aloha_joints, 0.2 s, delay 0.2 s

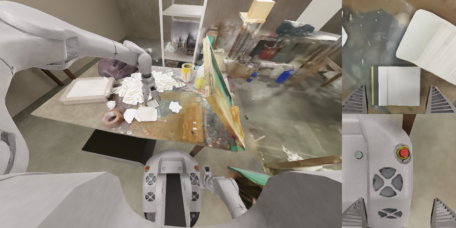R joints -95 0 0 -101 0 -54 0, 42 -229 -330, 4 0 -100, -1 -100 0, 119. L joints -45 29 125 -70 -4 -23 -59, 563 159 31, 0 0 -100, -48 88 0, 110. Base. Head 0 55. Camera 52 24 609, 57 -1 -82, -1 -100 1
[-0.792, 0.499, 2.185, -1.222, -0.070, -0.396, -1.025, 0.92, -1.659, 0.002, 0.004, -1.759, 0.004, -0.935, 0.001, 0.99, 0.000, 0.000, 0.000, 0.000, 0.966]

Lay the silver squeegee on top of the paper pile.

[-0.770, 0.485, 2.188, -1.199, -0.058, -0.395, -1.005, 0.92, -1.659, 0.002, 0.004, -1.759, 0.004, -0.935, 0.001, 0.99, 0.000, 0.000, 0.000, 0.000, 0.965]
